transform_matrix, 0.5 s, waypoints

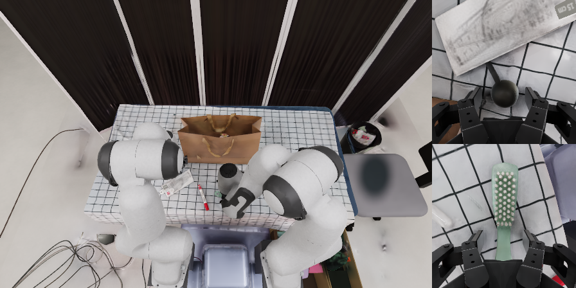R 267 1 21, -1 -1 -100, -94 35 1, 54. L 430 281 22, 3 0 -100, -19 98 0, 60. Camera -95 27 1182, 50 3 -86, 4 -100 -1
right matrix: -0.349 -0.937 -0.010 0.267 -0.937 0.349 -0.008 0.001 0.011 0.006 -1.000 0.021; gripper: 0.054
left matrix: -0.982 -0.188 0.031 0.430 -0.188 0.982 0.004 0.281 -0.031 -0.002 -1.000 0.022; gripper: 0.060

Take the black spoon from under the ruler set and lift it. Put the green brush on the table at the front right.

right matrix: -0.348 -0.937 -0.011 0.267 -0.937 0.348 -0.008 0.001 0.011 0.008 -1.000 0.021; gripper: 0.010
left matrix: -0.982 -0.188 0.032 0.430 -0.188 0.982 0.004 0.281 -0.032 -0.002 -0.999 0.022; gripper: 0.015
